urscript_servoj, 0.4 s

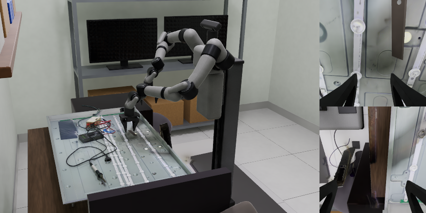R joints -53 73 -75 -141 -7 59 -57, 300 -190 162, -1 -1 -100, 100 -3 -1, 89. L joints -42 12 -61 -87 -39 63 -80, 477 11 87, 1 1 -100, -100 -7 -1, 44. Camera 912 1701 859, -32 -88 -34, -94 34 0
servoj([-0.9286, 1.2811, -1.3069, -2.4569, -0.1148, 1.0231, -0.9933]) # right
rq_move(2) # right
servoj([-0.7249, 0.2173, -1.0597, -1.5193, -0.6779, 1.0909, -1.3951]) # left
rq_move(131) # left

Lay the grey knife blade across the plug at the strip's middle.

servoj([-0.7144, 0.0882, -1.1478, -1.5253, -0.6433, 1.3475, -1.3511]) # left
rq_move(129) # left
